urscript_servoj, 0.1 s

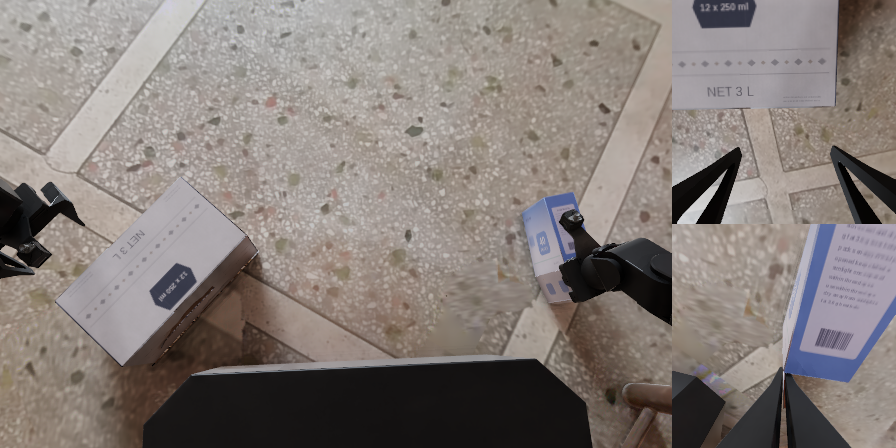R joints -35 55 83 -78 -73 -8 45, 311 -385 106, -1 3 -100, 32 -95 -3, 2. L joints 57 -52 -91 52 -59 -37 66, 395 468 196, -24 -25 -94, -72 69 0, 99. Camera 226 64 950, 23 -5 -97, -5 -100 4
servoj([-0.6047, 0.9673, 1.4520, -1.3624, -1.2667, -0.1387, 0.7929]) # right
rq_move(249) # right
servoj([0.9903, -0.9042, -1.5891, 0.9030, -1.0217, -0.6480, 1.1445]) # left
rq_move(2) # left

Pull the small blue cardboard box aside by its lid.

servoj([-0.5985, 0.9809, 1.4535, -1.3525, -1.2643, -0.1518, 0.7893]) # right
rq_move(255) # right
rq_move(0) # left
